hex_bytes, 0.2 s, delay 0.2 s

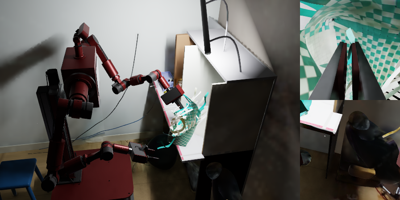R 25 1177 1149, 91 39 13, 24 -27 -93, 92. L 217 1131 1559, 58 68 -44, 63 -72 -28, 5. Camera 1291, 0 56 83, 100 0 0

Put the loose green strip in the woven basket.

8008008008008008000127CC7EE88D853788803FFF
